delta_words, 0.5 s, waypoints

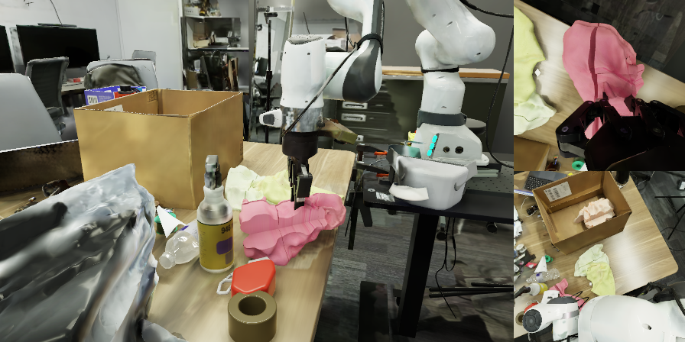R 90 345 726, 0 100 0, 10 0 -100, 31. Camera 456, 0 35 94, 100 0 0

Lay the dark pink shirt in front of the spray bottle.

R right 2 up 8 away 1 tipaway 0 open 48
